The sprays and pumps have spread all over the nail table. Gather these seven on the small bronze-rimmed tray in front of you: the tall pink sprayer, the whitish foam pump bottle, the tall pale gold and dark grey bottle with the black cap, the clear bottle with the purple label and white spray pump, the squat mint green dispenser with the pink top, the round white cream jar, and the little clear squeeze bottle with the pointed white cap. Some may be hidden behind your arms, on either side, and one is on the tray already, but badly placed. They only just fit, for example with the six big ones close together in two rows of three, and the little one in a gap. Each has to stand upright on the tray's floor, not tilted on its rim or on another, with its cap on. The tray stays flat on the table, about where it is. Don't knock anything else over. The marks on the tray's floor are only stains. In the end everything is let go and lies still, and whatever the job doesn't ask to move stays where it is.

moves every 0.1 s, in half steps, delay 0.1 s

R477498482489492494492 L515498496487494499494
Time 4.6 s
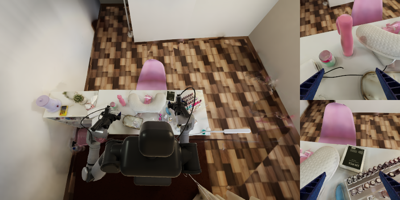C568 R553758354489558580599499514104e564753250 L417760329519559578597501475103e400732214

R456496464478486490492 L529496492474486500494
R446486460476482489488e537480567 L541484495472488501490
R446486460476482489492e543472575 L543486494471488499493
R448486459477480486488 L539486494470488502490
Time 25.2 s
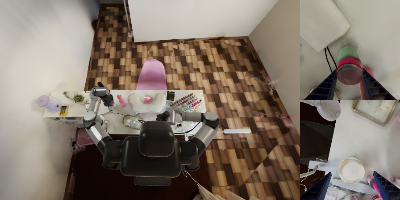C568 R512787301462592492478500598082e597702292 L397788355500600500526500597048e399701293

R500542496 L534498442497508499490
R501542497 L540498441499508498490
R501530497499500498492 L538498442500506500490
R501520497499500498492 L537498440500506500490
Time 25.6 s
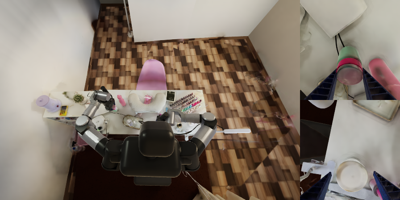C568 R512795301462592492478500598081e596706291 L403787343500600500528500596048e389698284

R500510500500500500495 L539498444500506500490
R500504500 L538500442500506500490
R501500502500500500472 L544502446500506500490
R501500502500500500472 L544504446
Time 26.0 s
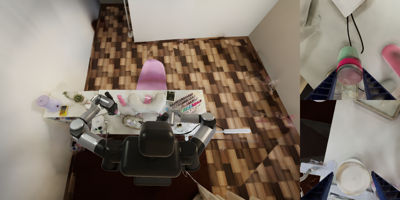C568 R512797301462592491478500597069e596707291 L411787332500600500530500595048e384695277

R500500500500502500484 L546506450500506500490e490506482
R501502502500502500487 L546508450500506500490e493510483
R500502500500500500487 L551508452
R500500500500500500487 L548506455499504498490
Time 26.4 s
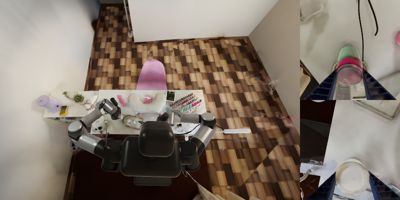C568 R512797301462592492478500598060e596707291 L420788322500600500532500595048e382695273

L529504472
R500492500 L523506477
R500486500 L525506478500502500490
R498482501 L528506475
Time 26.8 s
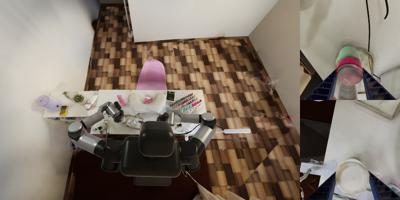C568 R512796301462592492478500598060e596707291 L427789316500600500533500594048e382695273

R497484499 L522504480
R497490499 L513504486
R497488499 L506502493
R498484501
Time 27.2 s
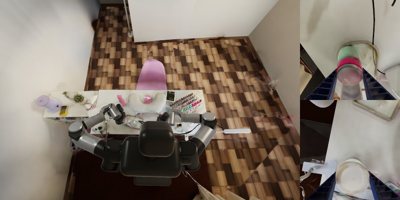C568 R512794301462592492478500598060e596706291 L430789312500600500534500594048e382696273

R498482501
R497484499
R497486499
R497486499
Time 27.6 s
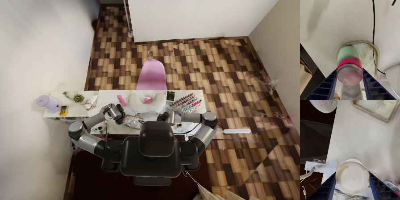C568 R512791301462592492478500598060e597704292 L430789312500600500534500594048e382696273

R498486501
R497490499
R497494499
R497496499
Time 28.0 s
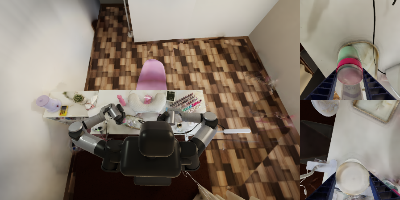C568 R512790301462592492478500598060e597703292 L430790312500600500534500594048e382696273

R498496501
R498496501
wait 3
L506502499
L511504500
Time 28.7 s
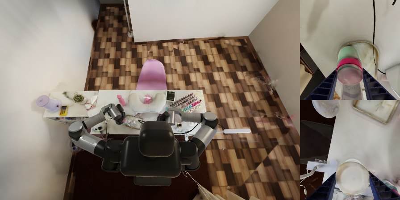C568 R512789301462592492478500598060e597703292 L430790312500600500534500594048e382696273

L513506501
L511506504
L506508504
L502510504
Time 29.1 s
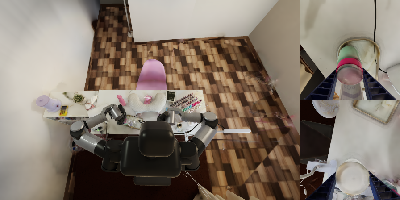C568 R512789301462592492478500598060e597703292 L433791312500600499535500594048e383698274

L501508502
L500506500
R488480512500504500490
R474460526500510500490
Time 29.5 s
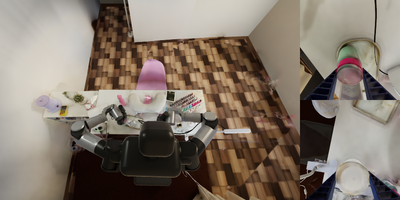C568 R512789301462592492479500598060e596703293 L433793312500600500535500594048e383699274

R464450537501512502490 L501500502500500500515
R465450539500512500490 L501500502500500500515
R459454535502512499490 L501500502500500500510
R450458530503512501490
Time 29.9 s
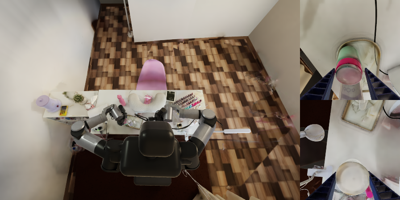C568 R505779307462592494488501599060e591700297 L433793312500600499535500594061e383699274

R443472518501512502490 L501468502
R440482513500514500490 L501438502
R461490506500508500490 L499452507
R458496503502506499490e462520512 L497454512503502501500
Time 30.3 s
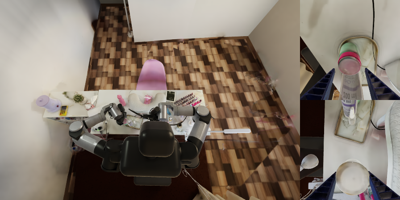C568 R494773310461592498496501600060e582700303 L433786312500600499535501594061e382695274

R445502500502512499490e445526515 L495440518
R456500495499506503490 L495454519
R460502498500506500490 L493468529503506503500
R444504496500512500490 L488466542502510506500
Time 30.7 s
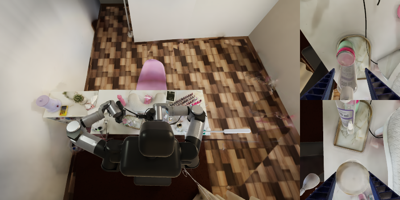C568 R485773310461592501502500600060e573703305 L432777315500600500536500593061e382691275

R433510485500512500490 L490460559504510505500
R439518485499512498490 L490464557504510505500e515508524
R446528475499512498490 L490464557504510505500e515508524
R453536472502512499490 L490464557503510503500
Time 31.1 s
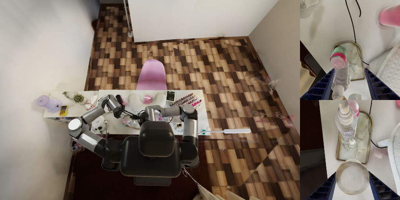C568 R472775307461592504512501599060e561706307 L429770325496600502544500590061e385691279

R466550471500508500490e461544484 L488464558503508503500
R476560475499506498490e472550480 L487464556504508505500
R489568485 L489464555504510505505
R494570492 L490464557503510503505
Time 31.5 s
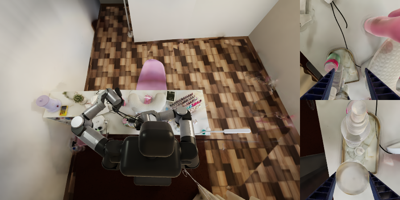C568 R465785302461592507517500598060e553713304 L427763336493600505550499586062e389691285

R499544498 L487464556502508504500
R501516497 L487464556502508506500
L489466555504510505500
L488466553503508503500e526472526
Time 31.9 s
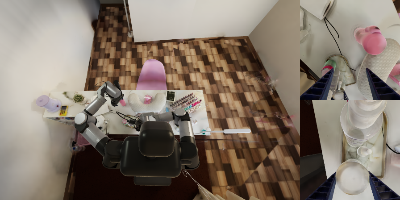C568 R464792301462592507518500598060e552717303 L425756348490599507557499582066e394689291

L492478532e515472515
L493482529502506504500
L491486530502510506500
L494484531502506504500
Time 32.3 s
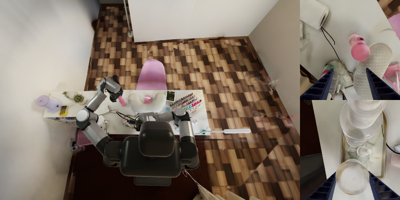C568 R464792301462592507518500598060e552717302 L423751355489599509561500579066e398685294

L494488522501504502500
L495498519e510484509
L496506515e509484507
Re501488506 L493504514501502502500
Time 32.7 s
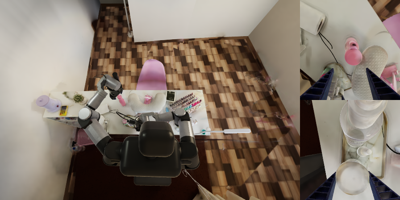C568 R464792301462592507518500598060e552717303 L422750360488599510564500577066e401684297

Re499488507 L496504511
L498504510
L498504510
L498504510
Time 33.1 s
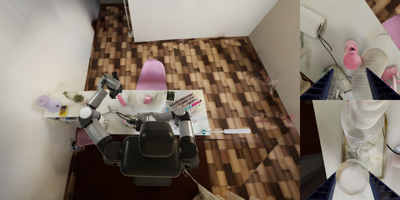C568 R464793301462592507517500598060e551716303 L421751362487599511564500577066e402683298

L499504509
L499502507501502502500
Le503488501
Le500488500
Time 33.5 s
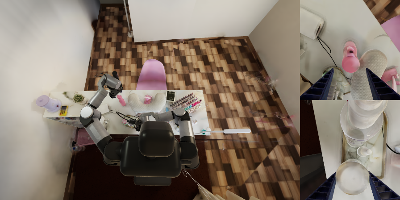C568 R464792301462592507518500598060e551716303 L421752363487599511565500576066e403683299

L496496502
hold
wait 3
R494502502 L500528500
R491504504 L500556500
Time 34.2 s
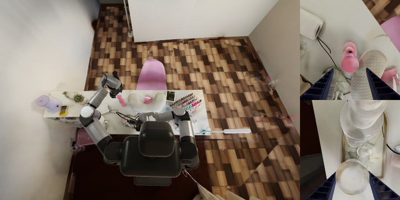C568 R464793301462592507518500598060e551716303 L421752364487598512565500576066e403683299

R490506502 L500572496
R492506501 L500572496
R494510501 L500548496498500501492
R498514501 L500526496498500501492
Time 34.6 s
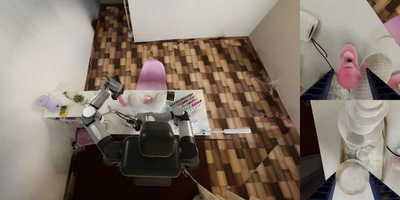C568 R463794302462592507518500598060e550716303 L421765364487598511565500576064e403688299

R500510500 L503510501500500500495
R500506500 L501508497
L499506498500500500471
L500504500500500500471
